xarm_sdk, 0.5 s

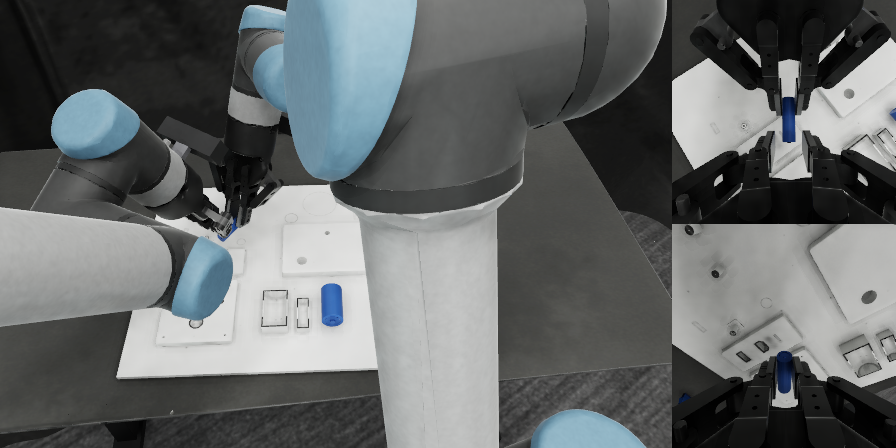R 482 65 106, -31 27 -91, -65 -76 0, 13. L 444 99 126, 32 -28 -91, -66 -75 0, 26. Camera -130 2 726, 67 -10 -74, -15 -99 0
right.set_servo_cartesian([481.5, 65.3, 105.8, -179.9, 24.6, -40.9])
right.set_gripper_position(134)
left.set_servo_cartesian([443.8, 99.3, 125.9, 179.7, -25.1, -41.1])
left.set_gripper_position(257)

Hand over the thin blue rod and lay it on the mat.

right.set_servo_cartesian([482.4, 65.9, 106.4, -179.8, 24.4, -40.8])
right.set_gripper_position(0)
left.set_servo_cartesian([451.3, 93.3, 105.4, 179.7, -25.9, -41.0])
left.set_gripper_position(259)
